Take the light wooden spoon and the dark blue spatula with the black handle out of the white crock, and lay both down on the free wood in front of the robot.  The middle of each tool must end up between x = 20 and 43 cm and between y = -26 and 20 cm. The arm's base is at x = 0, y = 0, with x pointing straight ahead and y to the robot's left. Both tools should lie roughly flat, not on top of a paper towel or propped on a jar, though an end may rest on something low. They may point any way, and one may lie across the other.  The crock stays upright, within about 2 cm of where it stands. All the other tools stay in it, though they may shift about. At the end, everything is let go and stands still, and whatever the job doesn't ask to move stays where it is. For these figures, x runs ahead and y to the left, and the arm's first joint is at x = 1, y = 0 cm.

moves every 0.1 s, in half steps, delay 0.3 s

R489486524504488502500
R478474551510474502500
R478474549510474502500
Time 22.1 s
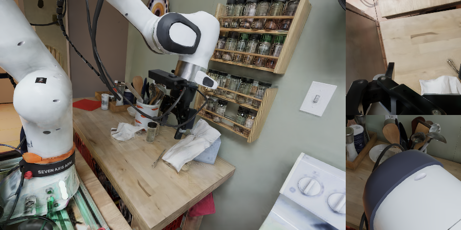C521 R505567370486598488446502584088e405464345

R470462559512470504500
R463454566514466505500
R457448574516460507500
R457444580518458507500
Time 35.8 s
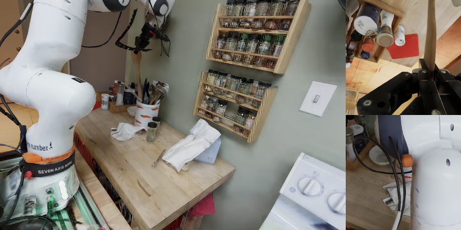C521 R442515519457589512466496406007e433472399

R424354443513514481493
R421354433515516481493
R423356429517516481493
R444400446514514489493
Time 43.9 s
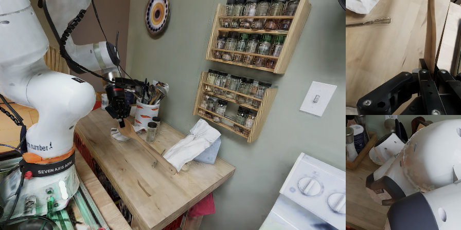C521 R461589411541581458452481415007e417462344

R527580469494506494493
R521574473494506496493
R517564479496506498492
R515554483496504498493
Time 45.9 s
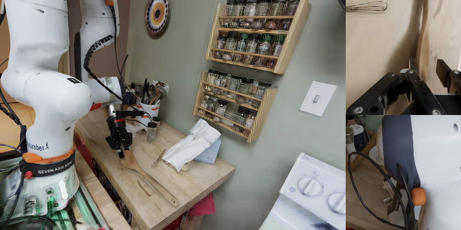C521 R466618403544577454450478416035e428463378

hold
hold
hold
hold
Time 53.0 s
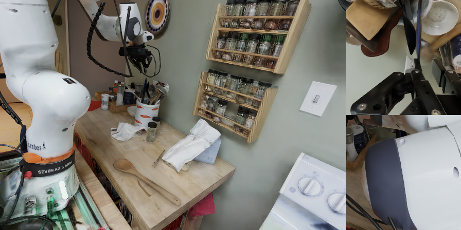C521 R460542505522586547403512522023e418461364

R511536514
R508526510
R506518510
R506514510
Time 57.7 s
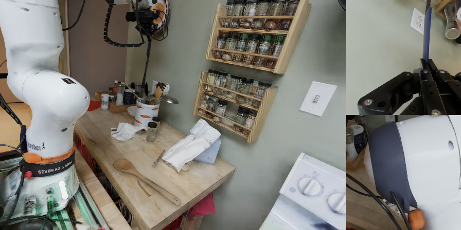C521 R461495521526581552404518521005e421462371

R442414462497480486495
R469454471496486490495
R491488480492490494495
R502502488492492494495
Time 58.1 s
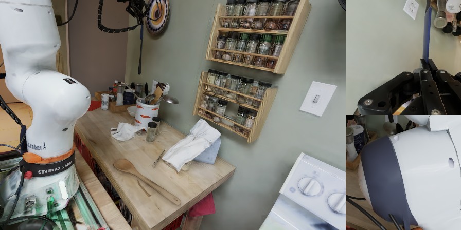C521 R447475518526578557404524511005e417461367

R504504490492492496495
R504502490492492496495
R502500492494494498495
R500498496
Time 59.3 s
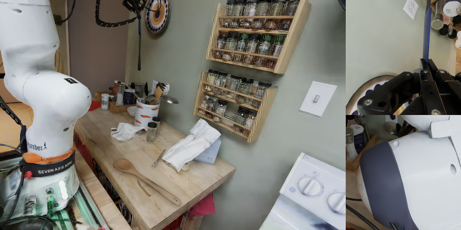C521 R445472515526578556404528505005e416461365

R479502475494496498495
R462504451488492496495
R447504430484488497495
R441502416484486495495
R440506408482484493495
R444514406480484493495
R463518427486490495495
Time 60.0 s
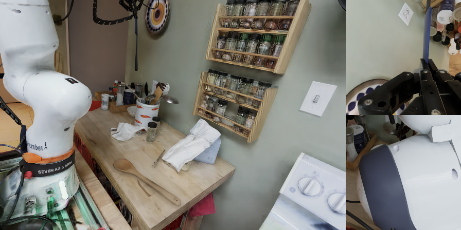C521 R440472510524582552404529499005e416461363

R463526429486490495495
R461532428484488493495
R467530437484490493495
R463534431484488493495
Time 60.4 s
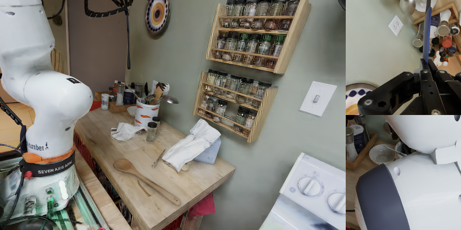C521 R431472499522586546405530489005e413461357

R461540426482486493495
R465540431482488493495
R463546427482486491495
R463552425480486491495
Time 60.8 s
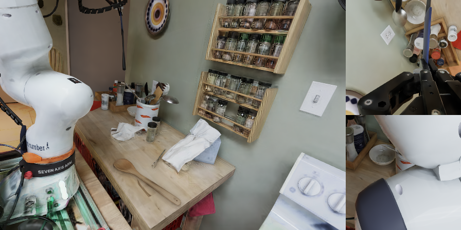C521 R426475491521589540407531479005e412462353

R465554427480486491495
R467560429480484491495
R469568429478484491495
R471570431478484491495
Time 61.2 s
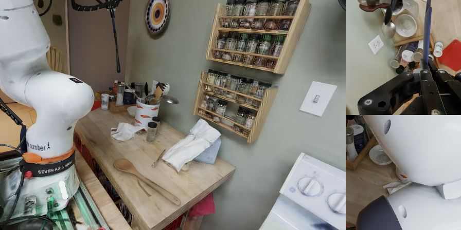C521 R419481481520593532410531468005e410462349

R475578435478484491495
R477584437478484489495
R482590439476484489495
R486594443476484489495
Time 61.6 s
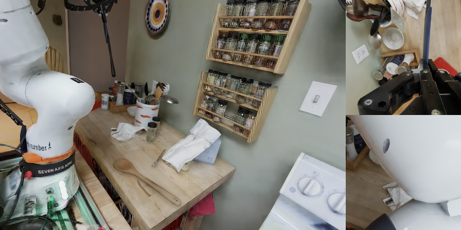C521 R413489472521595522415529456005e410463345

R490598448478484489495
R494600450478484489495
R500574462486488491495
R505574464486488491495
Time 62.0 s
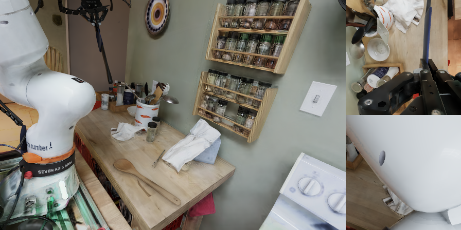C521 R409501465522597511421525443005e410463343

R507578468486488491495
R507592466484486489495
R509576474488490490495
R509580482488490490495
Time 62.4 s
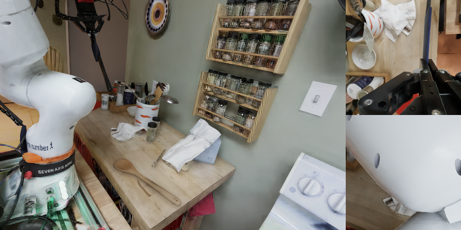C521 R407512460524597502427519434005e410463342

R514586489490488490495
R514598491488486488495
R514584497492490488495
R516586497492488488495
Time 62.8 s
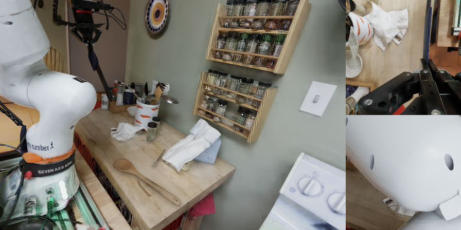C521 R406523455526596494432514428005e410463343

R520588499492486488495
R522598497489484486495
R520580499492488488495
R520584499492488488495
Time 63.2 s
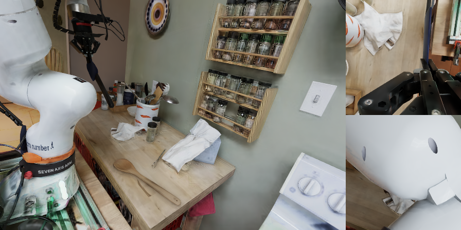C521 R405535454528595487437508423005e410463346

R520588499490486488495
R520598497489484486495
R518582497492488488495
R518584497492488488495
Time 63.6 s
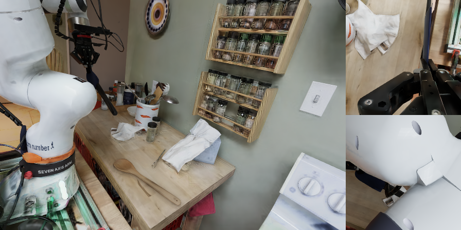C521 R406547452531593481442503419005e411462350

R520588497492486488495
R520596497490484488495
R518580497492486490495
R518584497492486490495
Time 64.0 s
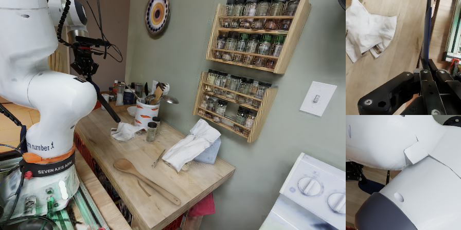C521 R406559451534591476447497415005e412461357

R518588497492486490495
R518598495490484490495
R516578497494488492495
R516582495494488492495
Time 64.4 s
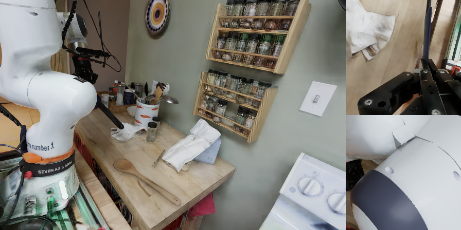C521 R407570450538588471453492412005e412461365

R518584495494490490495
R518592493494488490495
R516602493496490490495
R516606491498492492495
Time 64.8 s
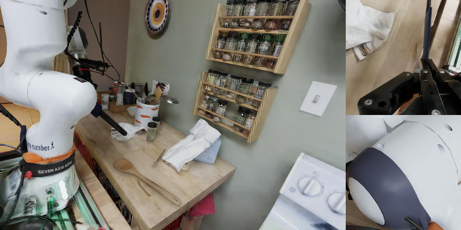C521 R408582449542585467458485410005e414463374

R514598491500494492495
R514586491502498494495
R514574493506500496495
R516562495508500496495
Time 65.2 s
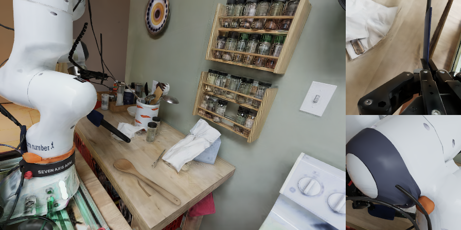C521 R409595447546582464463480409005e416465385

R518550497510500496495
R516536497510502496495
R514530497510502496495
R514528497510502496495
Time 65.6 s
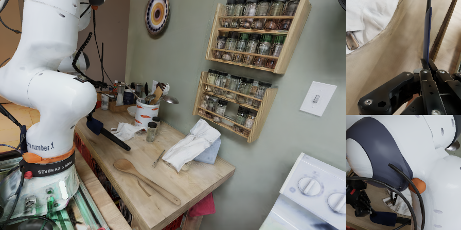C521 R410605446546580463464479409005e417468393

R514528497510500496495
R512528498508500496495
R512528496508500498495
R512530498508502498495
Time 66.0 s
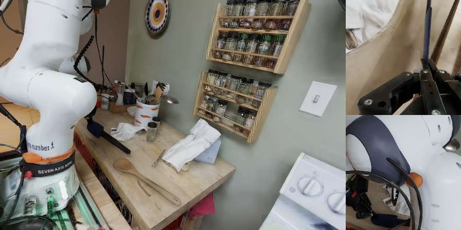C521 R410609446547580463464479409005e418470396

R512524498510502498495
R510518498510502496531
R510512498510500496531
R510508500510500496530
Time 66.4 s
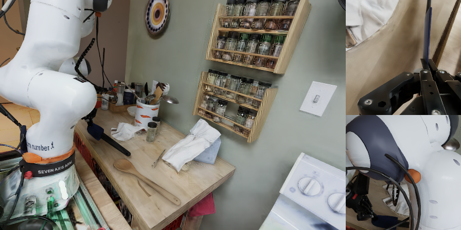C521 R410612446547580463464479409005e418471398

R508506500510500498520
R508506498510500498512
R508506496508500498500
R508502494
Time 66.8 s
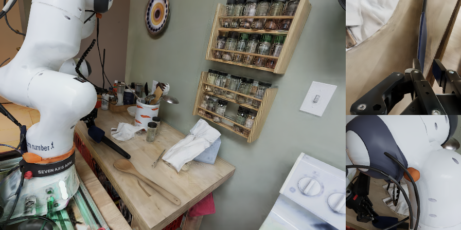C521 R411613446547580463464479409028e419471399

R506498496
R504494498
R504494500
R502494500
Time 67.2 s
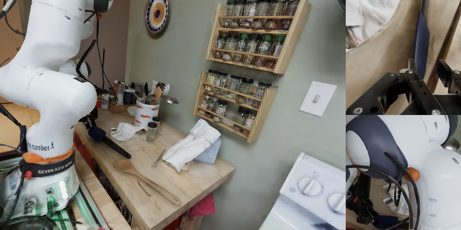C521 R411614446548581465464482409036e419471399

hold
hold
hold
hold
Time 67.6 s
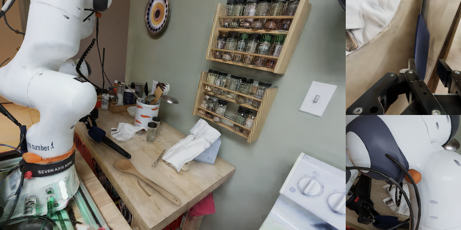C521 R412614446548581466463484408036e418470398

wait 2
R488478506
R479454515
R471424521498500500540
R467398521496502500540
R467376519494502500540
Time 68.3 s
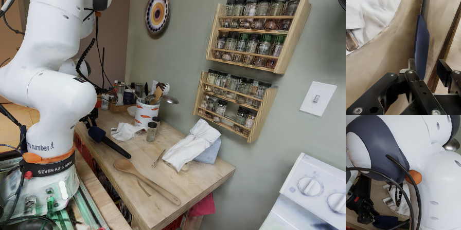C521 R411613446548581467464484408036e418470397

R467364517494500500540
R469354513494500502531
R470350509494500502523
R478390501494500502514
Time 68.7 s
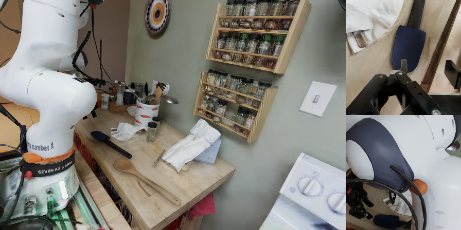C521 R408600450548581468463486408061e416467391

R482432497492500502505
R486470491492500504500
R488490488490502504500
R488496488490502504500
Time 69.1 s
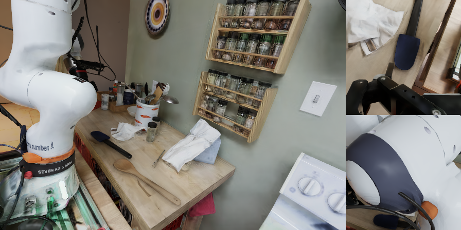C521 R405582453549581469464487408088e414464382

R488494488490502504500
R490494494492500502500
R492496500
R494498502
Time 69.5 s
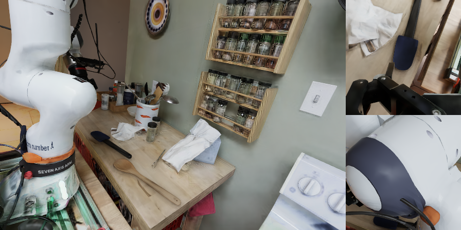C521 R405580452549581468464486408088e414464380

R496502502
R498502502
hold
hold
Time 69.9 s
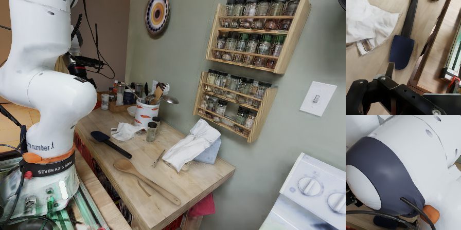C521 R404579452548581466464483408088e414464380

hold
hold
hold
hold
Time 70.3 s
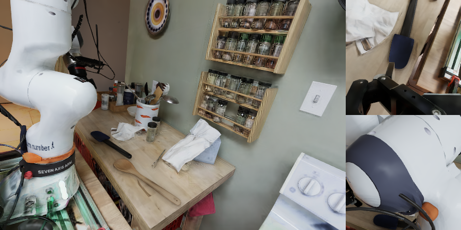C521 R403579452548581466464482408088e414464381

hold
hold
hold
hold
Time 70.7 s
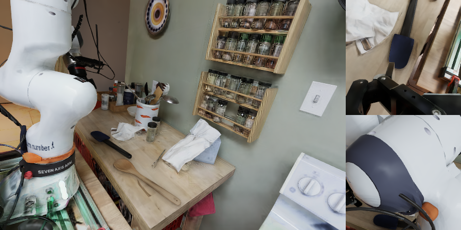C521 R403579452548581466464482408088e414464381

hold
hold
hold
hold
